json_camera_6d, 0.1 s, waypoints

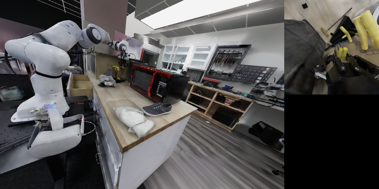R -279 -380 1157, -21 83 52, -98 -15 -15, 37. Camera 317, 19 -91 -36
{"arm": {"position": [-0.279, -0.380, 1.157], "rotation": [0.048, 0.542, -0.839, -0.977, -0.151, -0.153], "gripper": 0.037}}

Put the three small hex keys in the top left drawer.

{"arm": {"position": [-0.272, -0.386, 1.147], "rotation": [0.043, 0.549, -0.835, -0.979, -0.143, -0.144], "gripper": 0.000}}
